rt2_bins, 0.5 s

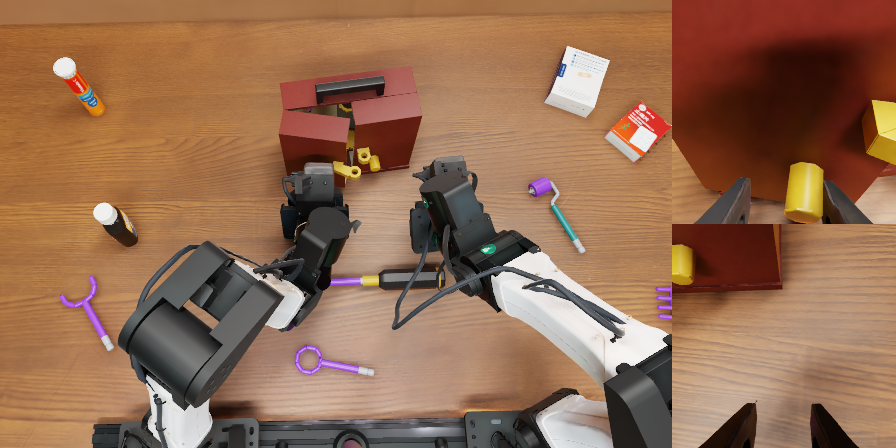R 332 -118 90, 60 9 -79, 10 -99 -4, 30. L 390 57 66, 91 -5 -41, -4 -100 3, 35. Camera 31 36 919, 32 -1 -95, -3 -100 0

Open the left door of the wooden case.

0 137 164 128 125 65 136 173 115 153 127 127 128 66 166
